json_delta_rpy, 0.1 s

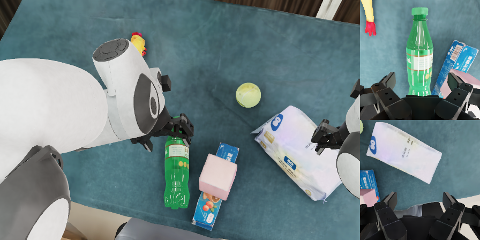R 369 -256 244, 0 0 -100, -28 -96 0, 75. L 393 100 107, -11 -32 -94, 17 -94 30, 85. Camera 14 6 1037, 43 8 -90, 17 -98 0

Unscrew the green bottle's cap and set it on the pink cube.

{"left": {"position": {"x": -1.2, "y": -2.7, "z": -9.6}}}
